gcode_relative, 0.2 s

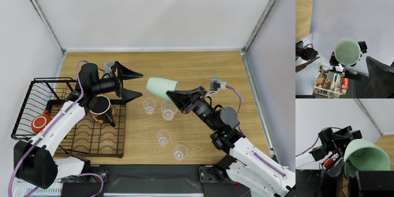R 216 -66 356, 62 71 33, 71 -32 -63, 5. L 277 53 319, 36 -91 -18, 31 -7 95, 86. Camera -169 1 969, 51 2 -86, 1 -100 -2

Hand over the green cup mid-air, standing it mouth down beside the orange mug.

T1 G91 G1 X0.2 Y1.1 Z-0.5 A-0.4 B0.2 C0.3 S0.0
T2 G91 G1 X-6.1 Y-20.0 Z0.7 A0.0 B0.2 C0.3 S87.0
